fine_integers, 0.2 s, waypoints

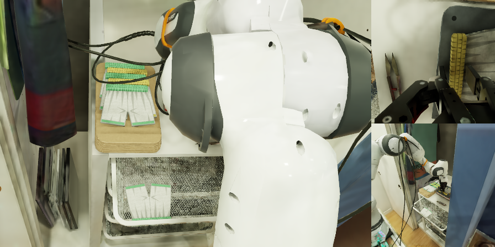R 636 -76 66, 0 -2 -100, 100 9 0, 33. Camera -10 184 885, 55 -22 -81, -9 -98 20
63602,-7628,6583,21180,23084,-207,3308

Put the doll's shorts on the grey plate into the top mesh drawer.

64019,-7651,6282,21280,23144,-65,3272
